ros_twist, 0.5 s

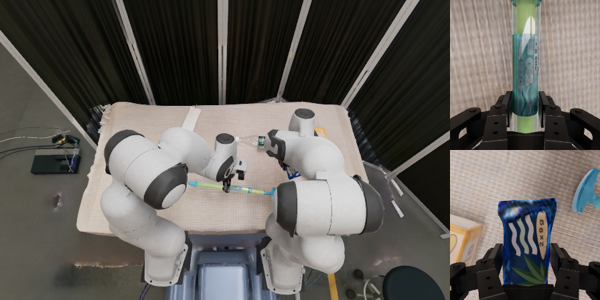R 357 -278 149, -15 -7 -99, -35 94 -1, 49. L 272 1 63, -20 -5 -98, -98 7 20, 26. Camera -163 -2 1200, 48 2 -87, 6 -100 1

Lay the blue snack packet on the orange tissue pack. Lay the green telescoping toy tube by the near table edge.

right_twist: {linear: {x: 0.063, y: -0.100, z: 0.003}, angular: {x: 0.00, y: 0.00, z: -0.24}}
right_gripper: {position: 0.049}
left_twist: {linear: {x: -0.077, y: 0.010, z: -0.002}, angular: {x: 0.01, y: -0.01, z: 0.09}}
left_gripper: {position: 0.000}
